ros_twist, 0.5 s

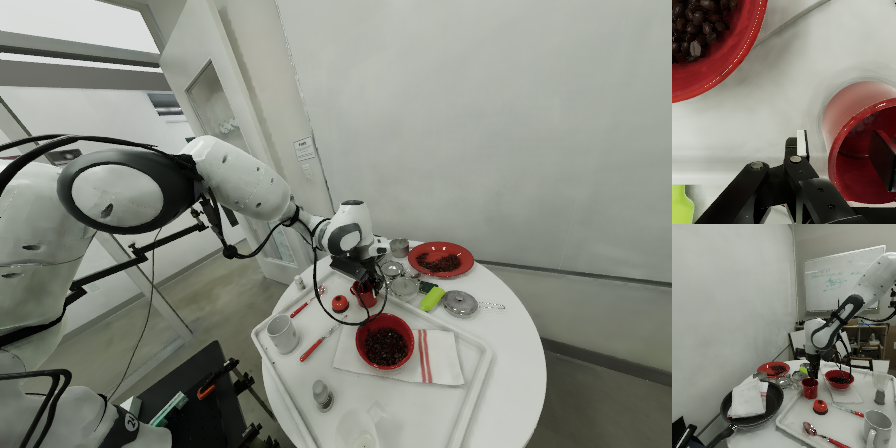R 661 -81 86, -2 2 -100, 1 100 2, 42. Camera 304 -470 592, 55 74 -38, 71 -66 -25

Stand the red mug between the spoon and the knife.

twist: {linear: {x: 0.000, y: -0.001, z: -0.004}, angular: {x: 0.00, y: 0.00, z: 0.00}}
gripper: {position: 0.038}
